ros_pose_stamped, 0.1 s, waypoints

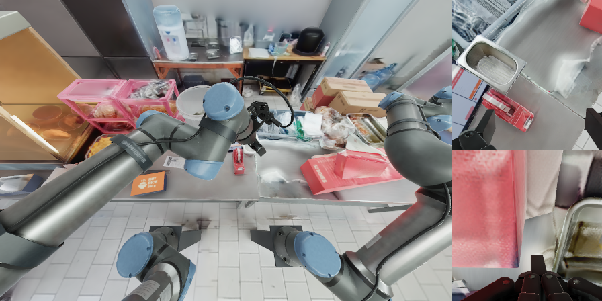R 517 -1024 166, -5 -35 -94, 99 13 -10, 0. L 368 -108 337, 28 -39 -88, -82 -58 0, 88. Camera 76 1 768, 52 0 -86, 0 -100 0
right_pose: {position: {x: 0.5168, y: -1.0241, z: 0.1656}, orientation: {x: 0.644, y: 0.744, z: -0.151, w: 0.096}}
right_gripper: {position: 0.0000}
left_pose: {position: {x: 0.3681, y: -0.1085, z: 0.3373}, orientation: {x: 0.862, y: -0.445, z: 0.218, w: 0.112}}
left_gripper: {position: 0.0875}

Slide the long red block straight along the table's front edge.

right_pose: {position: {x: 0.5171, y: -1.0242, z: 0.1524}, orientation: {x: 0.646, y: 0.744, z: -0.146, w: 0.095}}
left_pose: {position: {x: 0.3679, y: -0.1092, z: 0.3365}, orientation: {x: 0.862, y: -0.444, z: 0.218, w: 0.112}}
